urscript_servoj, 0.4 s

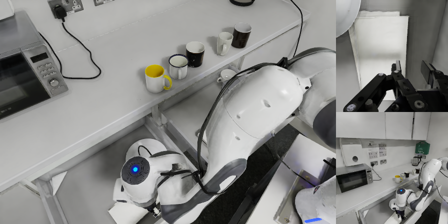R joints 19 36 21 -114 -22 145 -29, 461 382 -116, -1 -3 -100, -99 11 1, 39. Camera 277 491 710, 39 -46 -80, -76 -65 0
servoj([0.3295, 0.6267, 0.3635, -1.9842, -0.3850, 2.5222, -0.4977])
rq_move(142)

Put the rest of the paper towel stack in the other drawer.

servoj([0.3804, 0.7713, 0.3113, -1.9025, -0.4266, 2.6096, -0.4569])
rq_move(143)
